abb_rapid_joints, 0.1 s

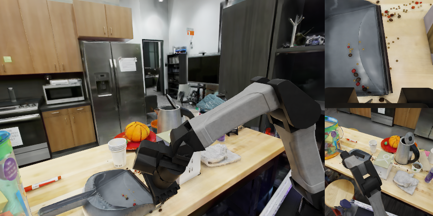R joints 52 115 86 -39 29 54, 314 318 36, 58 -4 -81, -13 -99 -4, 20. Camera 5 548 449, 74 -62 -27, -65 -76 -4
MoveAbsJ [51.8,115.4,86.3,-38.8,28.6,54.4], vmax, fine, tool0;
g_MoveTo 20.3;

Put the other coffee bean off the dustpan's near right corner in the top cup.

MoveAbsJ [51.6,118.7,86.4,-38.6,28.5,54.2], vmax, fine, tool0;
g_MoveTo 20.8;
